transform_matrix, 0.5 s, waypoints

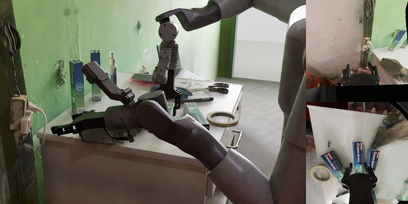R 432 -151 45, -2 17 -98, 99 15 0, 47. L 570 226 146, 94 -13 -30, -14 -99 0, 72. Camera 76 1012 572, 30 -88 -38, -94 -33 0
right matrix: -0.143 0.989 -0.024 0.432 0.974 0.145 0.173 -0.151 0.175 0.002 -0.985 0.045; gripper: 0.047
left matrix: 0.299 -0.139 0.944 0.570 -0.040 -0.990 -0.133 0.226 0.953 0.002 -0.302 0.146; gripper: 0.072

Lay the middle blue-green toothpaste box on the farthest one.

right matrix: -0.143 0.989 -0.024 0.431 0.974 0.145 0.174 -0.151 0.176 0.002 -0.984 0.029
